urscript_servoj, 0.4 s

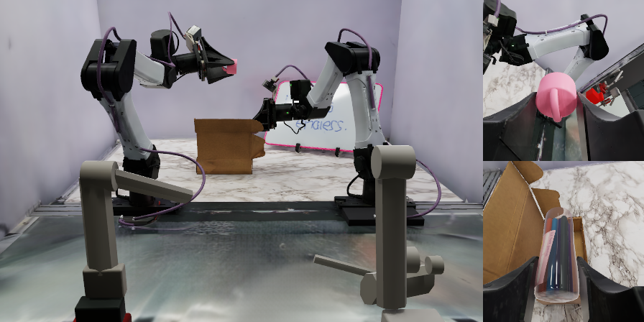R joints 24 108 55 42 -63 -5, 338 14 152, 2 100 -8, 100 -3 -9, 41. L joints -16 60 40 39 61 -63, 214 79 354, 21 -97 15, -70 -4 71, 43. Camera -1078 50 461, 96 -1 -29, -1 -100 0
servoj([0.4271, 1.8917, 0.9593, 0.7377, -1.1082, -0.0954]) # right
rq_move(134) # right
servoj([-0.2861, 1.0466, 0.7058, 0.6843, 1.0618, -1.0989]) # left
rq_move(130) # left

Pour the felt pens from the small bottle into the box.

servoj([0.4853, 1.9730, 1.0173, 0.8097, -1.0537, -0.1367]) # right
rq_move(255) # right
rq_move(255) # left
